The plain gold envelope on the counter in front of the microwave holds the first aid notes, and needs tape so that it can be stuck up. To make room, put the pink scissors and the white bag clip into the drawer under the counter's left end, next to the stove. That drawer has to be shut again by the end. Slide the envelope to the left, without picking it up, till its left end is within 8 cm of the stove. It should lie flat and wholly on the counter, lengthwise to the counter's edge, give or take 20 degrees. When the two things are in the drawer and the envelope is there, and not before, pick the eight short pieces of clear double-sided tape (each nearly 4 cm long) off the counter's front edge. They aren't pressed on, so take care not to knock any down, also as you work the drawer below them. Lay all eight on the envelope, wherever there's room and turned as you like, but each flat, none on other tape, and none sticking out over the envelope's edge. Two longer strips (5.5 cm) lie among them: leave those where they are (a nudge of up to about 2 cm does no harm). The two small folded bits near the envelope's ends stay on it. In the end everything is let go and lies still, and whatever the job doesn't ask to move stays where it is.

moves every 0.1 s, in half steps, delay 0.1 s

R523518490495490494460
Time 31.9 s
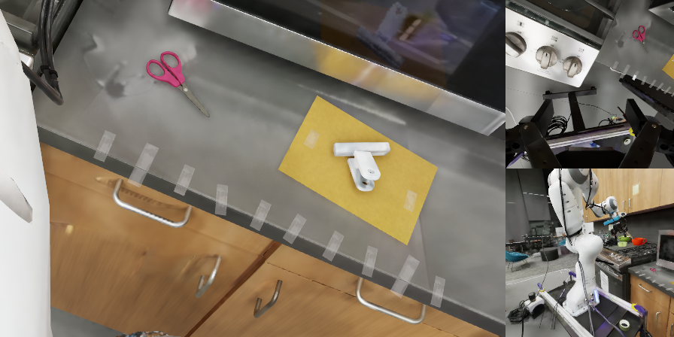C560 R482652356523597508596476511088e497561237

R545536480493478488460
R550538480492476486460
R563546474491472484460
R571548474489468483471
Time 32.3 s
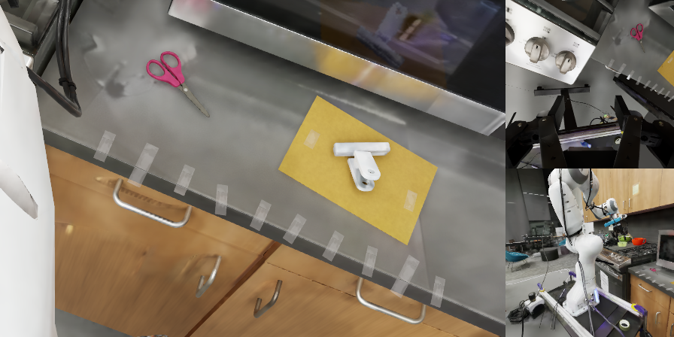C560 R486656354527596506594472519059e497561237

R571546474492468483481
R575548470491466482491
R579548468491464482500
R574542469492464483500
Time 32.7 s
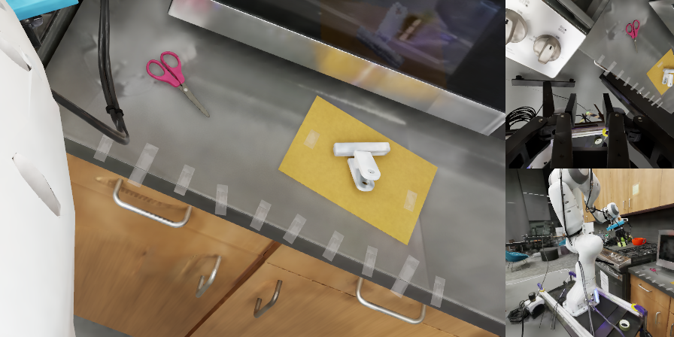C560 R495664351534594504588466534035e498561237

R576544467491464482500
R577544466491462482500
R573540467492464483500
R575542466491464484500
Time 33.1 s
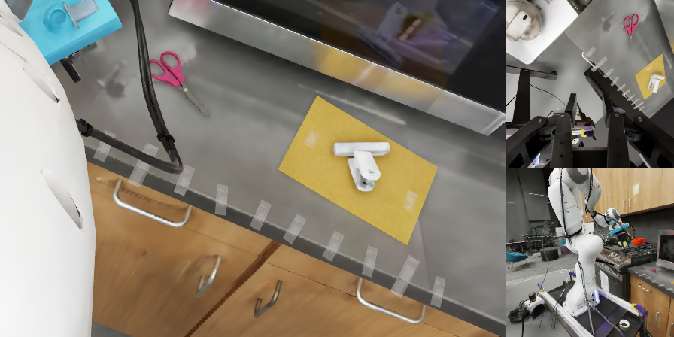C560 R505672347542590505577461550035e498561237

R576544465491462482500
R570540467492466483500
R572544466489464483500
R573544464489462483500
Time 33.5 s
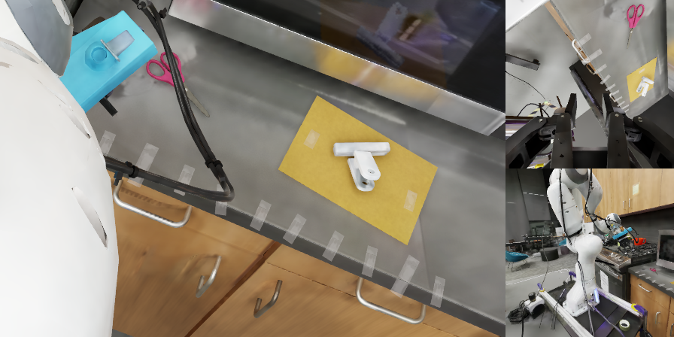C560 R517681342550586507563458565035e498561236

R569540468491466484500
R569546468491464484500
R567552469489464483500
R558548474489468486500
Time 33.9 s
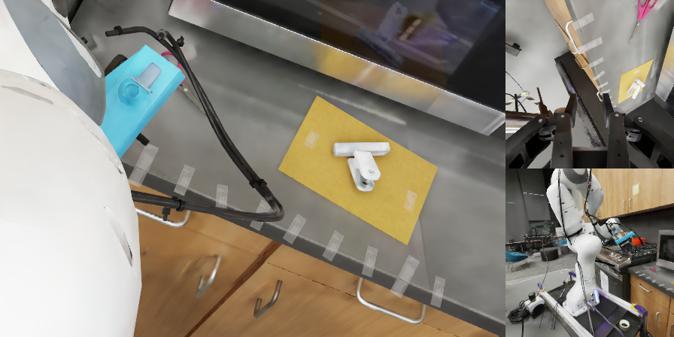C560 R527687338557581512546456577035e498561237

R553560474492468486500
R550568480493468485500
R535554483497478490500
R522556486508488494500
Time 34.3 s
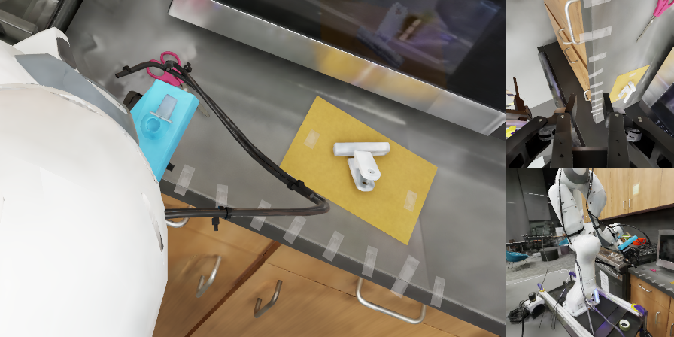C560 R534694335562577517531456584035e497561241

R515554493518494497500
R514560495528496497500
R511568492532498499500
R507580492534498499500
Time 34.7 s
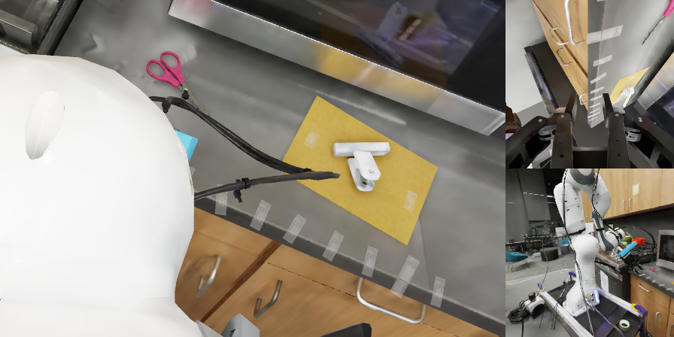C560 R538702333564572527524448582035e498561250

R505590496539498498500
R504596499542498496500
R502604503544496494500
R496592505538496497500
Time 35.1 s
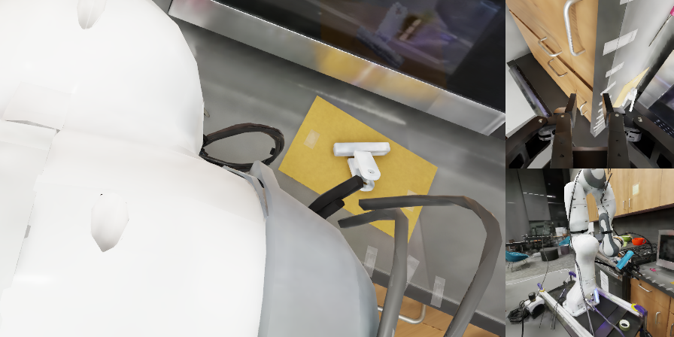C560 R541715332566562543521431569035e501564268

R492590513536496498500
R493582520532496499500
R495574526529496498500
R495562524524496499500
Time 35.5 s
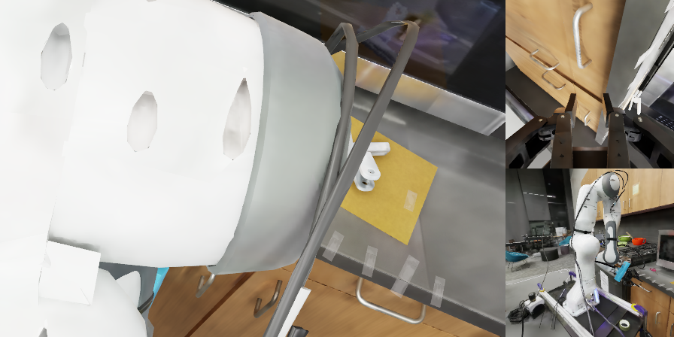C560 R541725332566554552518421559035e503571287

R495552524520496500500
R497542525516498501500
R498534524514498499500
R498528524512498499500e489544548
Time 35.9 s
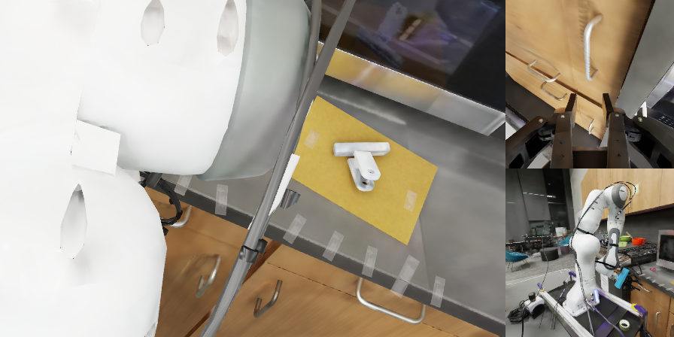C560 R541732334567548557516416551035e504581301

R497524520512496499500e489540541
R499522518512496499500
R502518516512498499500
R505516514510498500500
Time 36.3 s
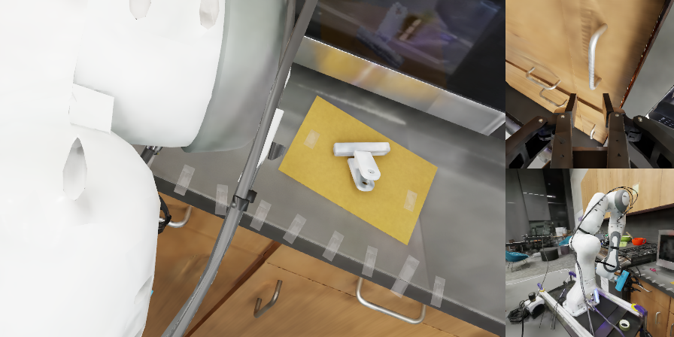C560 R540735336566545560515414548035e504586306

R504512512507498500500
R504506509
R503502508
R503498508
